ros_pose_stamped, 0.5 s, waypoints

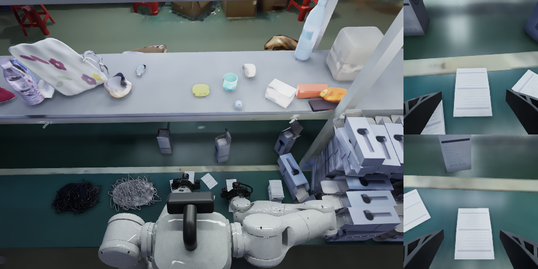R 348 -186 50, 74 4 -67, 5 -100 0, 67. L 403 55 49, 72 -6 -69, -7 -100 0, 90. Camera -154 -40 1290, 57 1 -82, 0 -100 -2
right_pose: {position: {x: 0.3477, y: -0.1860, z: 0.0504}, orientation: {x: -0.915, y: -0.024, z: -0.403, w: 0.012}}
right_gripper: {position: 0.0674}
left_pose: {position: {x: 0.4027, y: 0.0552, z: 0.0486}, orientation: {x: 0.918, y: -0.033, z: 0.395, w: 0.016}}
left_gripper: {position: 0.0898}

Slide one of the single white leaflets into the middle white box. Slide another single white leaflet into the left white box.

right_pose: {position: {x: 0.3464, y: -0.1899, z: 0.0083}, orientation: {x: -0.915, y: -0.023, z: -0.402, w: 0.012}}
right_gripper: {position: 0.0668}
left_pose: {position: {x: 0.4026, y: 0.0558, z: 0.0083}, orientation: {x: 0.919, y: -0.032, z: 0.393, w: 0.016}}
left_gripper: {position: 0.0668}
